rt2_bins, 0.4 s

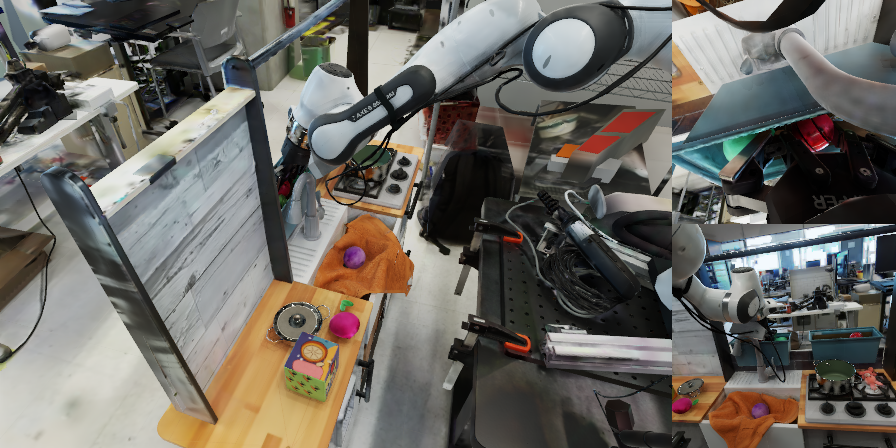R 840 -127 291, 40 7 -91, 19 97 16, 53. Camera 437 581 883, 25 -71 -66, -94 -34 1

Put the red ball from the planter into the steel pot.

0 128 128 132 129 127 128 218
